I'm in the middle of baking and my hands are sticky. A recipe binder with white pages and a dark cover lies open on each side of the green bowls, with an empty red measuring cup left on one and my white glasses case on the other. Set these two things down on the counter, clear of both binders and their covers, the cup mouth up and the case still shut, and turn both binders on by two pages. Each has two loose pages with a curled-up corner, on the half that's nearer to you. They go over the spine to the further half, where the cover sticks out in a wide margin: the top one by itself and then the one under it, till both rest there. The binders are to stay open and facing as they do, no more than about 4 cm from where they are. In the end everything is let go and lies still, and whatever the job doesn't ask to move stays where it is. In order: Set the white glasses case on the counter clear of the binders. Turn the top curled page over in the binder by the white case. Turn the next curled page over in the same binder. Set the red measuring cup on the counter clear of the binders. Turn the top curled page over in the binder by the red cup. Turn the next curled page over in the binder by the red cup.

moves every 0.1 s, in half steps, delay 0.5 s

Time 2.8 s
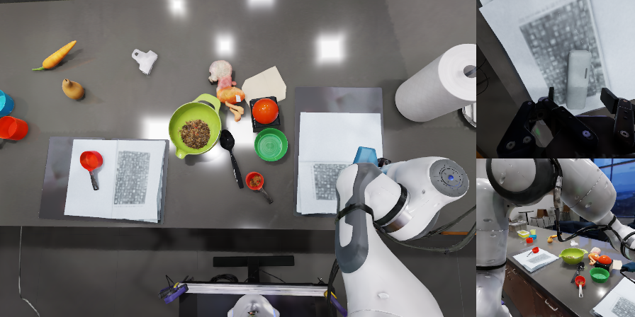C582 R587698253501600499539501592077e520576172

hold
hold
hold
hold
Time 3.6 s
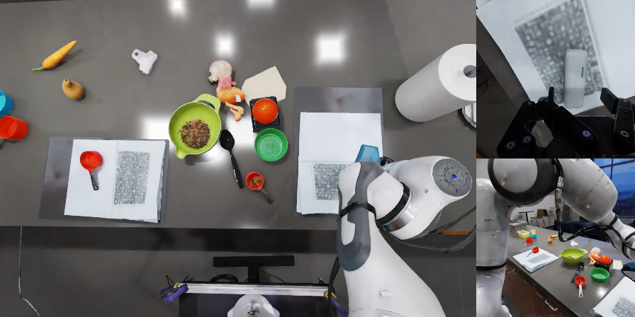C582 R588698254501600500541500591077e521577173

R505554507500492500500
R506542510503492499500
R508538511505492498500
R507532513505492498500
R505528512505494498500
R506524510505494498500
R506522510505494498500
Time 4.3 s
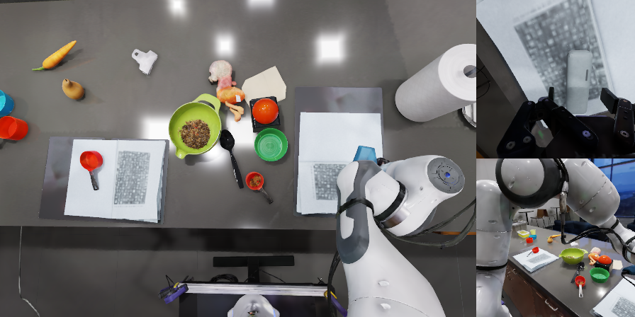C582 R587704254499600497541503591077e522579175

R506522510505494498500
R503522511505492498500
R503522511505492498500
R503518511505494498500
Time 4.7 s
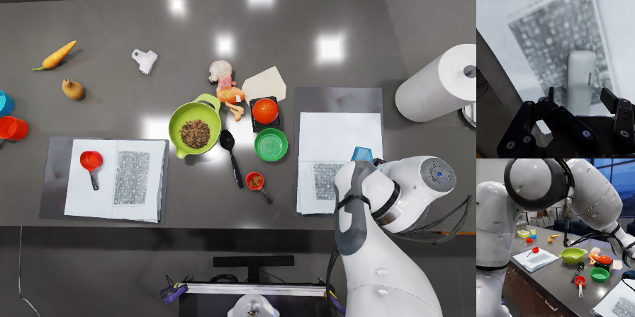C582 R588709254499600497541503591077e523580178

R503512511505494498460
R505508512506494497460
R503504511506494497460
R504504509505494498460
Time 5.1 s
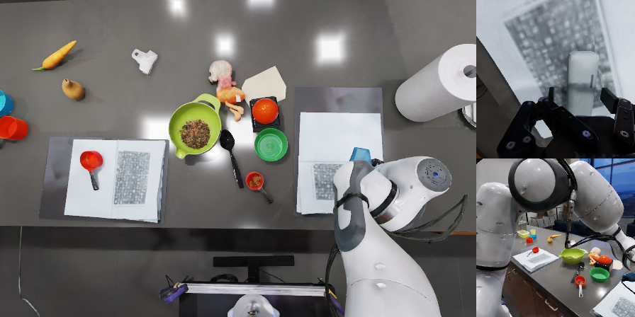C582 R588711254499600497540503591077e524581179

R503504508505494498460
R502504505505494498460
R501504503503496499460
R498502499503498499460
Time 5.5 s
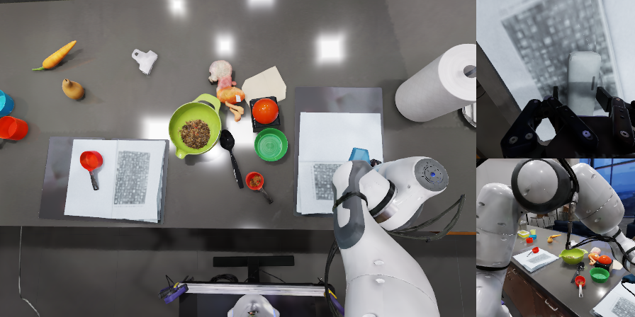C582 R588712254499600497540503591056e524582180

R497502496500498500460
R497502496
R496502495
R496502495
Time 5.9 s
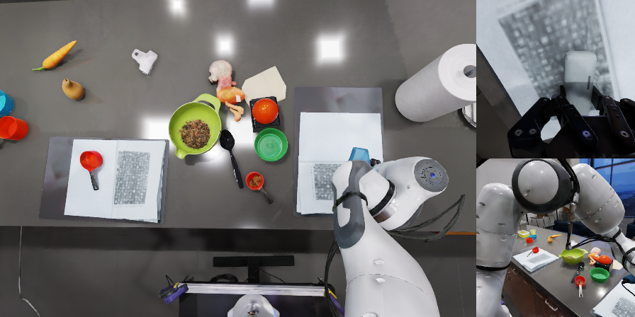C582 R589713255500600499538501592044e525582180

R496502495
R496502495
R496502495
R496502495
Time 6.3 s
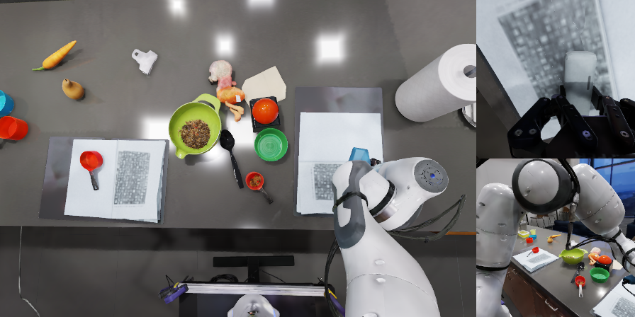C582 R589713256500600500537500593044e525582179

R496502495
R496502495
R496502495
R496502495
R496502495
R496490495
R496478495
R500456496
R505434496
R534422491500502500490
R561418482
R601432474
R628452470495502502490
R645470472494504503490
R655486479494504503490
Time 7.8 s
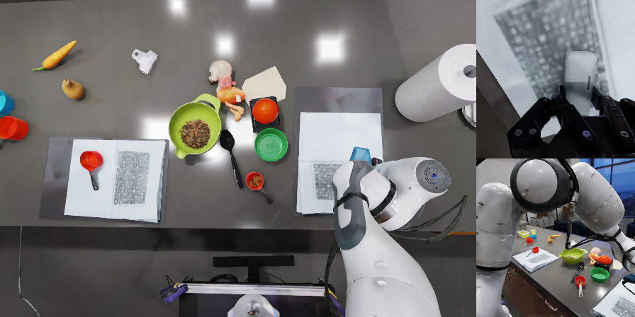C582 R589710256501600501538499593044e525582179

R660496486494502503490
R662500491494502503490
R656502495494500503490
R648504498494500503490
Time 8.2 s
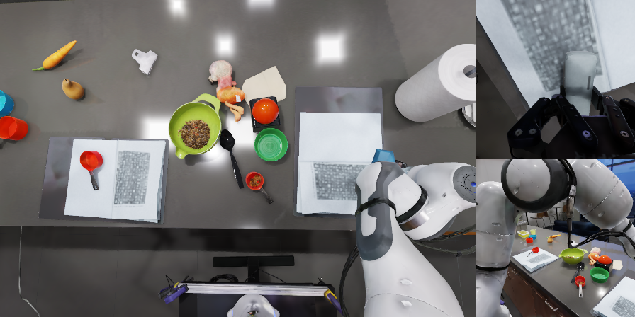C582 R603702253502600502538497592044e528582176

R619522501494500503490
R592542505494502503490
R556554509495500502490
R531556514495500502490
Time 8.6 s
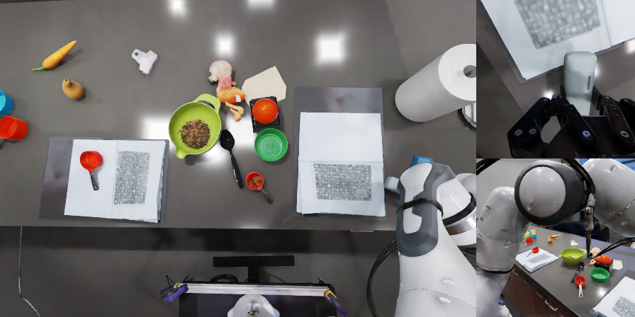C582 R628702248501600502540497591044e539590179

R515540515
R512524515
R513510514
R511508513
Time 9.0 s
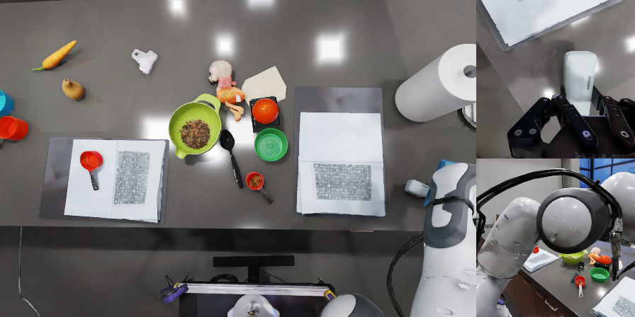C582 R643708246501600502541498591044e548600182

R511508510
R511508510
R511508510
R511508510
